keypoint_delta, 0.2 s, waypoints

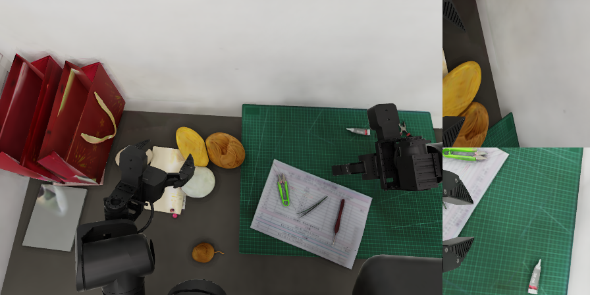R 336 763 195, -11 98 19, 99 9 14, 49. L -122 740 247, 27 59 76, 94 0 -33, 108. Camera 856, 1 95 32, 100 -1 0

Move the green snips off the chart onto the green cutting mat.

R449497495514505487506500485
